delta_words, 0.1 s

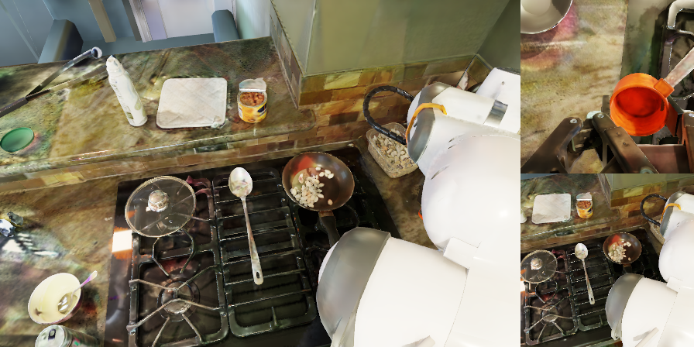R 417 659 365, -7 97 -25, -95 -14 -28, 51. Camera 814, 0 81 59, 100 0 0

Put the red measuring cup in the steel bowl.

R right 31 down 8 near 15 tipnear 1 tipleft 1 close 40
